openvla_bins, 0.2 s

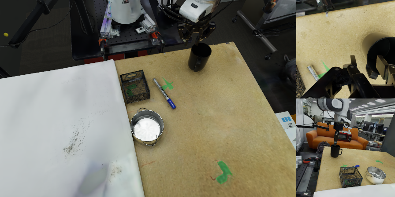R 170 -221 747, 0 43 90, 100 -4 2, 40. Camera 701, 0 -47 -88

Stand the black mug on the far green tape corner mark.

132 129 127 125 127 128 114
